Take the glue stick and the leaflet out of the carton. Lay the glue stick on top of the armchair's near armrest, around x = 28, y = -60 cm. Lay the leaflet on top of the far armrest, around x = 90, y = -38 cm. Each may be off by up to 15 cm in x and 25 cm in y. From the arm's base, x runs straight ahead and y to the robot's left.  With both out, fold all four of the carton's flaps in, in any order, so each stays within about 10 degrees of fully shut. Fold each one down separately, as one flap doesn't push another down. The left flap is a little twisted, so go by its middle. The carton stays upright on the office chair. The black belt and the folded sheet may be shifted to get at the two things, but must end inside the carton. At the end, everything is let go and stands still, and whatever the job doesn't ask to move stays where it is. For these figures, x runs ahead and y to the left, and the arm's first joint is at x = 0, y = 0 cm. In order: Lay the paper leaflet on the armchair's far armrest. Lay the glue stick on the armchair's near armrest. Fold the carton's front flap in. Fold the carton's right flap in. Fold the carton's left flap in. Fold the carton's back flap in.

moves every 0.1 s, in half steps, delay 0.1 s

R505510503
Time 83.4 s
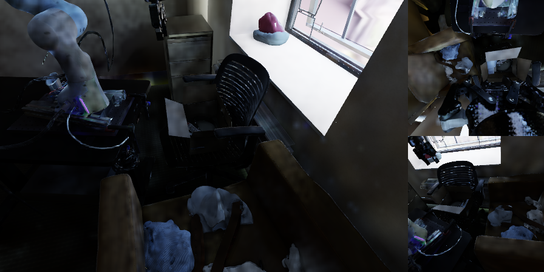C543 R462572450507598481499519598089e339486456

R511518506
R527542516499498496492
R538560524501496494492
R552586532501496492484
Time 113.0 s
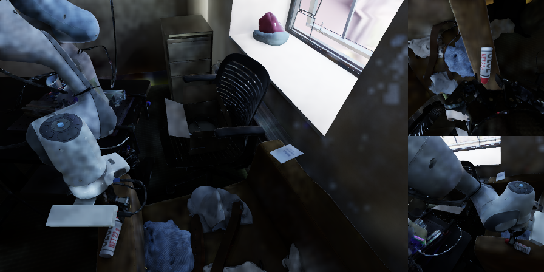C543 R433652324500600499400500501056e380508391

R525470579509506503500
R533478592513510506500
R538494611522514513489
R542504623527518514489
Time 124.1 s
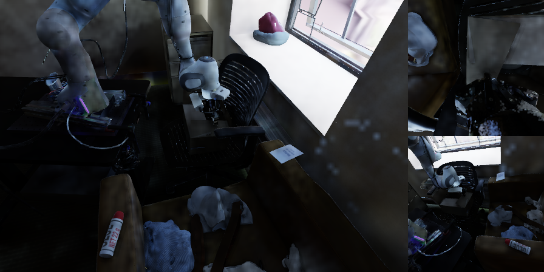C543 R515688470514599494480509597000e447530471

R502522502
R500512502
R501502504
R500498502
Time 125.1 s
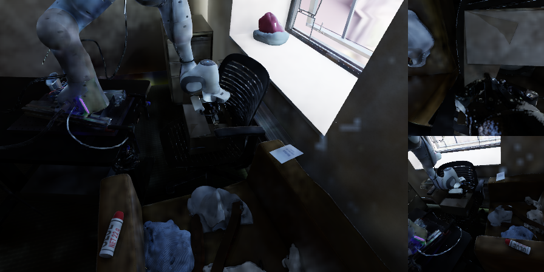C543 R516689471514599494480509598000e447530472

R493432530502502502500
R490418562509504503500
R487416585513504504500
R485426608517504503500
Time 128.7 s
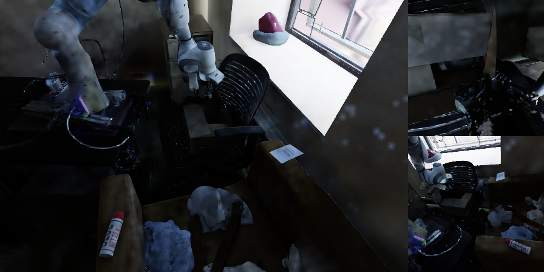C543 R507682517510597524491477597000e446528470

R496548490
R502532502
R502526502
R502514502
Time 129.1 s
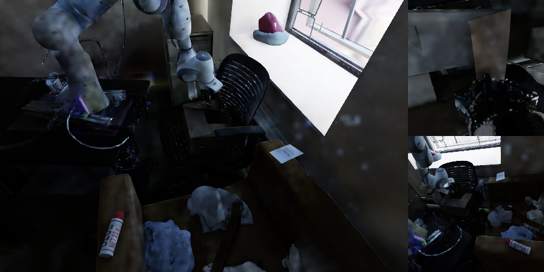C543 R507690516510597524491477597000e449535469

R502504502
hold
hold
hold
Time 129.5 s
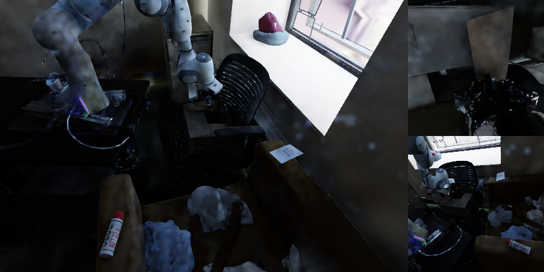C543 R507691516510596524491477597000e449535469

hold
R500488500
R500478500
R503452495
R507432493498498502500
R520412485492496501500
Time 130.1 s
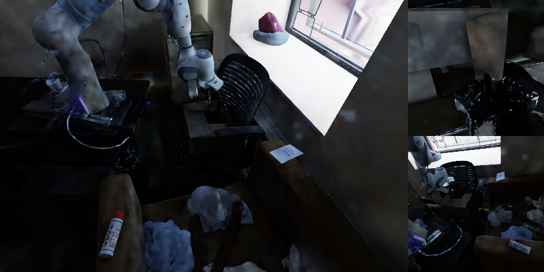C543 R509682515510596524490477597000e447529469

R531406479486494498500
R544418473479492497500
R550434472477492498500
R557462466477494498500
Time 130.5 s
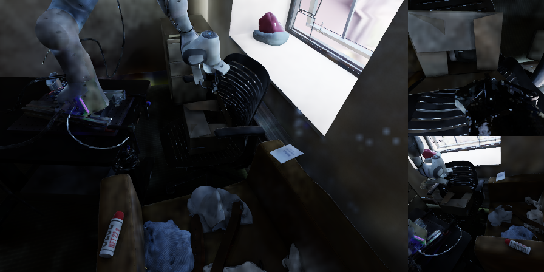C543 R516666511511598515484487598000e440518473

R556480469479494497500
R543504477486494498500
R538518484491496497500
R525534492
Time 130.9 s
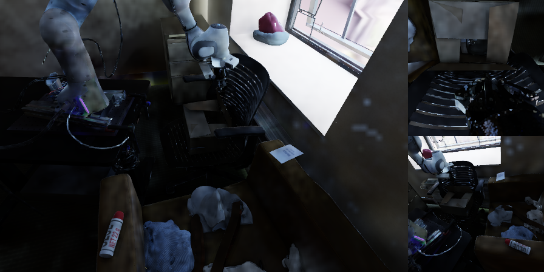C543 R527663505512599503480499598000e439519478

R518542497
R511538502
R509530503
R505512503
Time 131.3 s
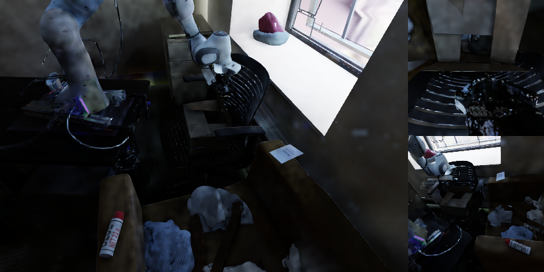C543 R529670504512599503479500598000e442524479

R505502503
hold
hold
hold
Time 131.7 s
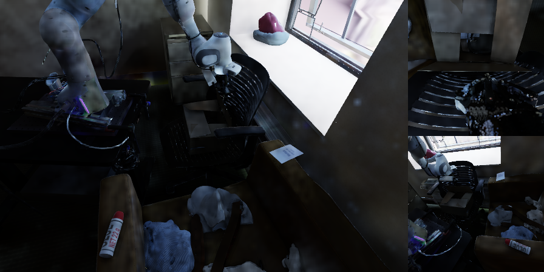C543 R529671505513599503479500598000e443526479

hold
R490502500
R479504495
R464508492
R456508491
R450522492
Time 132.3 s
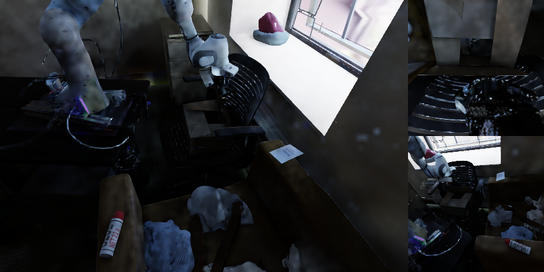C543 R524672504512599503479500598000e442525479

R448534492
R454552493
R461562494
R477558496
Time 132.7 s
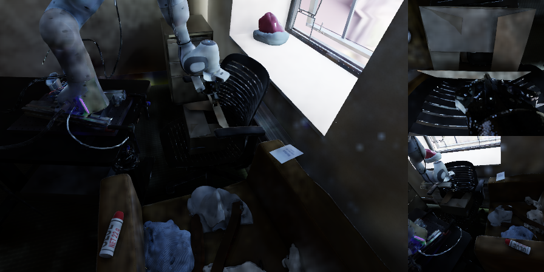C543 R513682502512599503479500598000e443526480

R488546500
R498530502
R500526502
R502516500
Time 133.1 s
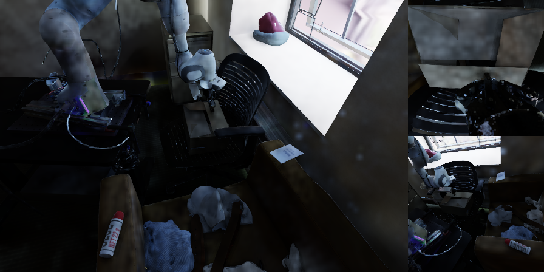C543 R511689502512599503479500598000e445532481

R502506500
hold
hold
hold
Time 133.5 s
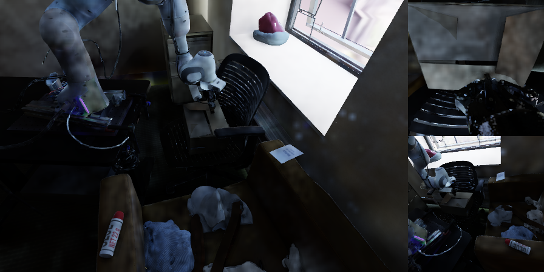C543 R511690502513599503479500598000e445533481

hold
R500486500500502500514
R500474500500500500507
R496446499498500502521
R491426495498500502512
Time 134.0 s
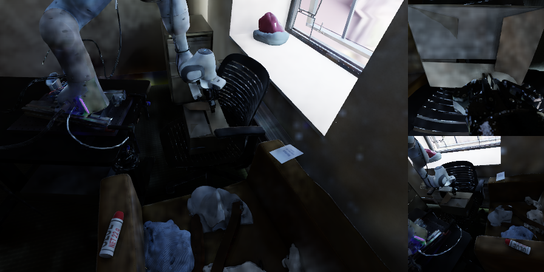C543 R511687502513599503480500598011e444529480

R475400482498500500540
R458388468500500500539
R452400463500500500540
R458416468500500500540
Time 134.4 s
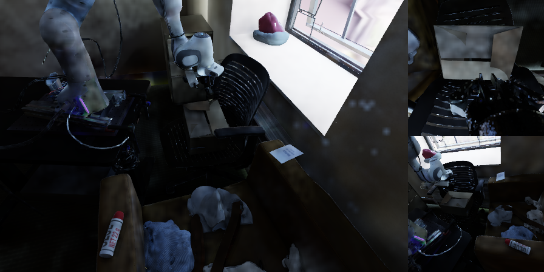C543 R506666498513599503480500598034e435513477

R471450480498500500540
R480470489498500500540
R493490495498500500531
R499498496500500500521
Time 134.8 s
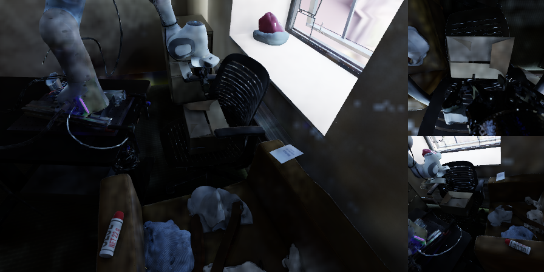C543 R501656495513599503480500598077e428503473

R502502498500500500512
hold
hold
hold
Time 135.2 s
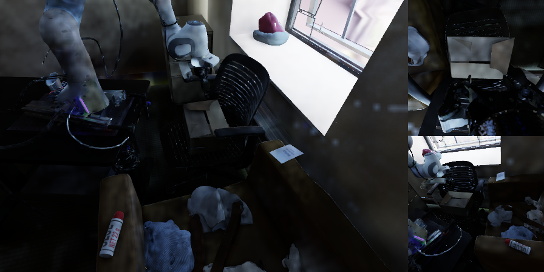C543 R501656494513599503480500598089e427502473

hold
hold
hold
hold
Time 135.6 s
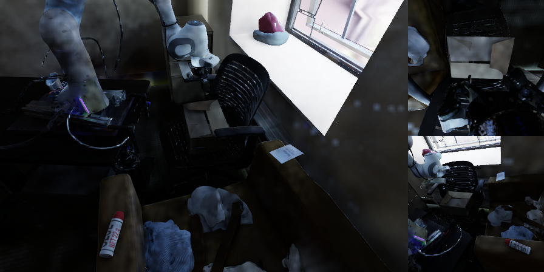C543 R501656494513599503480500598089e428502473

hold
hold
hold
hold
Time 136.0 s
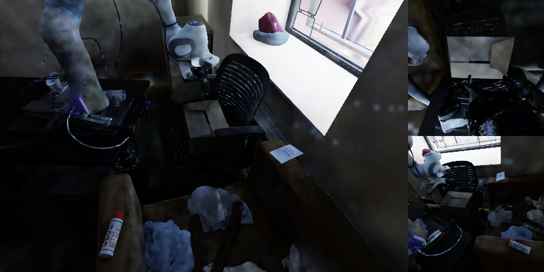C543 R501656494513599503480500598089e428502473

hold
hold
hold
hold
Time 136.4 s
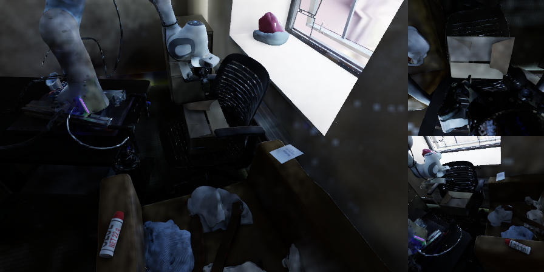C543 R501656494513599503480500598089e428502473

done
